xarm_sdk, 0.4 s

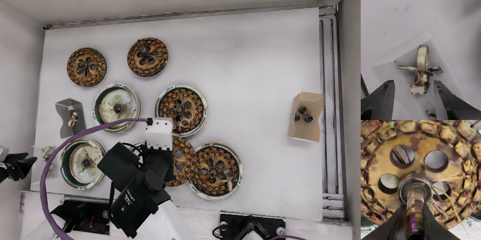R 222 -53 154, 32 1 -95, -3 -100 -2, 14. L 211 477 107, 67 -16 -73, -36 -93 -12, 34. Camera 292 -197 698, 9 19 -98, 2 -98 -19
right.set_servo_cartesian([222.0, -52.9, 154.5, -179.1, -18.9, -1.8])
right.set_gripper_position(129)
left.set_servo_cartesian([210.7, 476.7, 106.5, -170.2, -42.6, -27.8])
left.set_gripper_position(315)

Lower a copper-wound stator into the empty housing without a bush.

right.set_servo_cartesian([211.1, 21.2, 195.1, -168.8, -26.8, -10.8])
right.set_gripper_position(0)
left.set_servo_cartesian([210.6, 476.6, 106.4, -170.4, -42.6, -27.7])
left.set_gripper_position(310)
